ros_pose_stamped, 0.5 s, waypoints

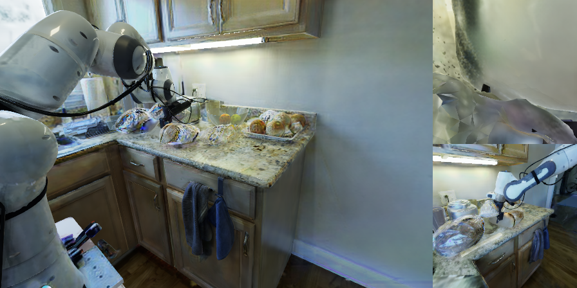R 707 433 39, 25 18 -95, -97 1 -26, 88. Camera 8 -474 367, 71 61 -35, 64 -77 -4
pose: {position: {x: 0.7070, y: 0.4327, z: 0.0388}, orientation: {x: -0.702, y: 0.694, z: -0.028, w: 0.155}}
gripper: {position: 0.0882}

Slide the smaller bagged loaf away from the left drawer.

pose: {position: {x: 0.6901, y: 0.3696, z: 0.0452}, orientation: {x: -0.708, y: 0.692, z: -0.033, w: 0.136}}
gripper: {position: 0.0880}
